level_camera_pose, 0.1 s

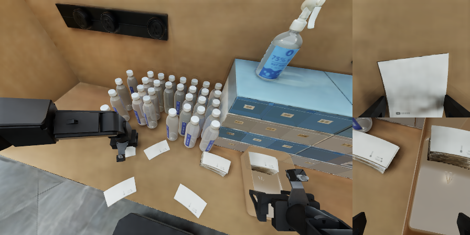R 286 425 51, 1 82 57, 100 0 -2, 94. L -212 558 264, 0 100 2, -99 0 -15, 59. Base. Camera 571, 2 78 62, 100 -3 0
R571606263501582557600500498094 L447640316500600502401500485059 B500500500

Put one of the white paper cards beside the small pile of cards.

R571606263501582558600500498095 L447639316500600501401500485053
